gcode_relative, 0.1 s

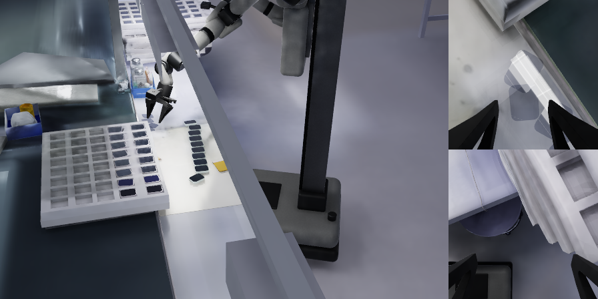R 433 -307 145, 50 -1 -86, 0 -100 2, 89. L 507 382 50, 26 43 -86, 96 -20 19, 47. Base. Camera -114 2150 1079, 17 -83 -53, -98 -20 0

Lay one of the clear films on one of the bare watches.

T2 G91 G1 X2.7 Y0.6 Z1.6 A0.0 B-0.3 C0.5 S49.0
